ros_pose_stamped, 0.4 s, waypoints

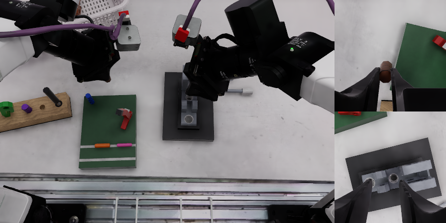R 270 -27 144, 17 74 -65, 96 -27 -6, 34. L 312 161 113, 16 -52 -84, -96 -26 -2, 15. Camera -3 17 690, 36 1 -93, 1 -100 -1
right_pose: {position: {x: 0.2699, y: -0.0270, z: 0.1441}, orientation: {x: -0.731, y: -0.539, z: -0.318, w: 0.272}}
right_gripper: {position: 0.0338}
left_pose: {position: {x: 0.3123, y: 0.1608, z: 0.1128}, orientation: {x: 0.760, y: -0.585, z: 0.231, w: 0.164}}
left_gripper: {position: 0.0153}

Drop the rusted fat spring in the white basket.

right_pose: {position: {x: 0.2823, y: 0.1426, z: 0.1297}, orientation: {x: -0.540, y: -0.690, z: -0.295, w: 0.383}}
right_gripper: {position: 0.0336}
left_pose: {position: {x: 0.4198, y: 0.2090, z: 0.2066}, orientation: {x: 0.876, y: -0.379, z: 0.277, w: 0.107}}
left_gripper: {position: 0.0078}
